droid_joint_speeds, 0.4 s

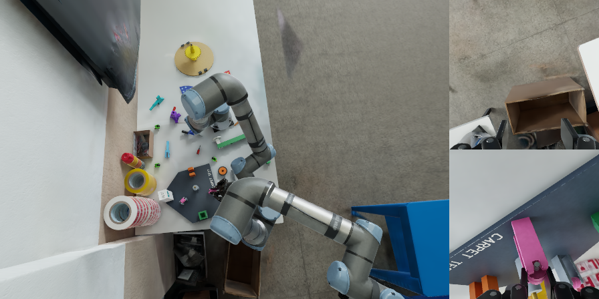R joints 11 -103 -121 -77 53 -24, 225 100 79, 67 -29 -68, 60 75 27, 21. L joints 37 -68 -98 -104 90 -13, -91 643 390, 1 0 -100, 64 77 0, 58. Camera 219 244 1429, -11 -24 -96, -91 42 0

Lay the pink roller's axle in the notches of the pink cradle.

[0.00, -0.01, 0.00, 0.01, 0.00, 0.00, 0.59, 0.00, 0.00, 0.00, 0.00, 0.00, 0.00, 0.34]
